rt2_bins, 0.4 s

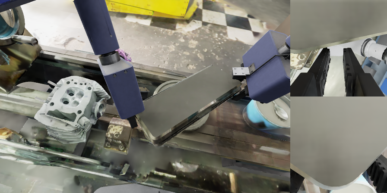R 529 -323 162, 3 7 -100, 95 -31 1, 47. L 449 -9 171, -51 -23 -83, -79 -26 56, 13. Base. Head -6 60. Camera 330 -9 491, 50 -10 -86, -9 -99 7

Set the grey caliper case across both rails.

0 128 128 128 128 128 128 117 128 128 128 128 128 128 215 137 141 135 128 128
